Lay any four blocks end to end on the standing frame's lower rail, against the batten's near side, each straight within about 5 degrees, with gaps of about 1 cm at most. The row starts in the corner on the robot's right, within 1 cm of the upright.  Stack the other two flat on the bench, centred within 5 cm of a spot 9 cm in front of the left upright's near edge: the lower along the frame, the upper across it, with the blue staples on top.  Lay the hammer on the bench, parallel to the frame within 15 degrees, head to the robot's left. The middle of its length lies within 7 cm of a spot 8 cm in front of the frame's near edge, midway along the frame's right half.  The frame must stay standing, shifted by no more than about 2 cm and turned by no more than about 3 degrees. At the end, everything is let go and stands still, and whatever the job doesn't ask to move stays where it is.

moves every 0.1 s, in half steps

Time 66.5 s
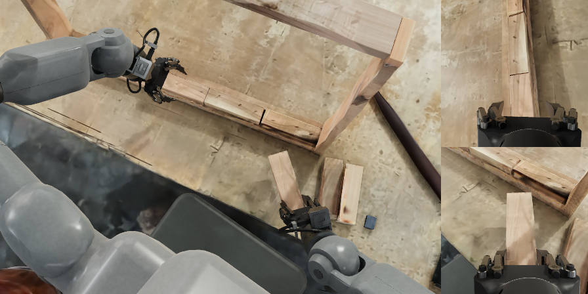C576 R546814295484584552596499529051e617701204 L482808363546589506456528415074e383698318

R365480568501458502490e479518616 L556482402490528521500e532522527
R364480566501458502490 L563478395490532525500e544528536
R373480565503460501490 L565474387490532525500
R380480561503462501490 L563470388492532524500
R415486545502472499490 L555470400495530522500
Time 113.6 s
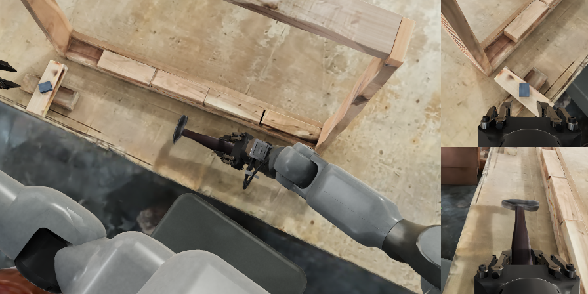C576 R501815328443575535538486592035e600712245 L378794368540591514531501405043e376662302

R488524503
R481540500
R477548498497498499490
R483542496
R489532498
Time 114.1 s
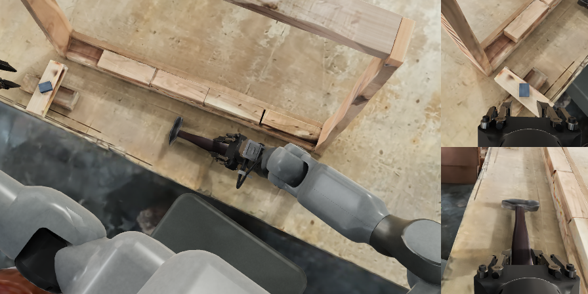C576 R498823329443575534537486592035e596716248 L378794368540591514531501405043e376662302

R496520498500500500520
R498512497499500498520e498518494
R501506497499500498517e500514493
R503510493499500498506
R508500490
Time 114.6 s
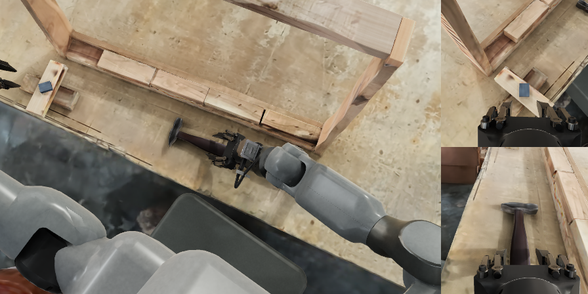C576 R497824329443575535537485592053e596718247 L378794368540591514531501405043e376662302

R508488490
R519456493
R525432491
R538420489
R546422487
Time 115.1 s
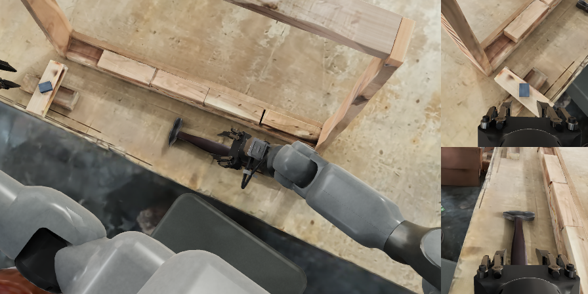C576 R501810327443575534536486592053e601710243 L378794368540591514531501405043e376662302

R541446490
R530466495
R515488493
R508498497
R503504498
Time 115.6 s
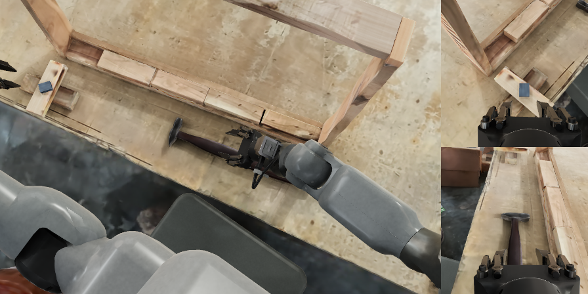C576 R505803326443575534537485592053e605705239 L378794368540591514531501405043e376662302

R503506498
R503506498
R503506498
R502504496
hold
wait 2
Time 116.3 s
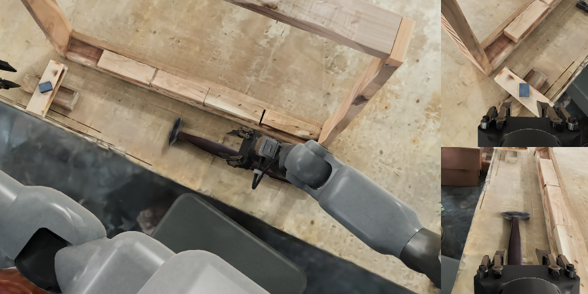C576 R505804326444575534537486592053e605705239 L378794368540591514531501405043e376662302

hold
hold
hold
hold
hold
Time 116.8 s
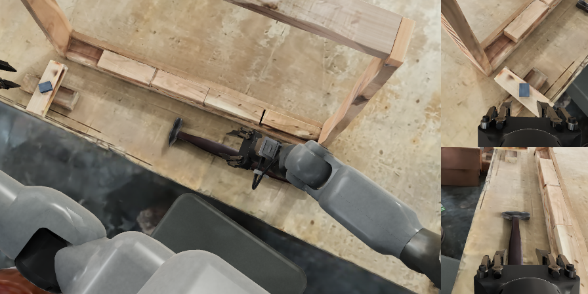C576 R505804325444575534537486592053e605705239 L378794368540591514531501405043e376662302

hold
hold
hold
hold
hold
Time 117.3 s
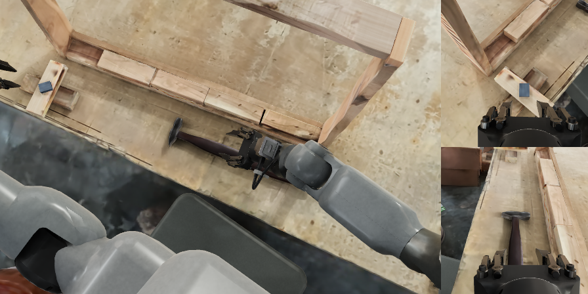C576 R505804325444575534537486592053e605705239 L378794368540591514531501405043e376662302

done
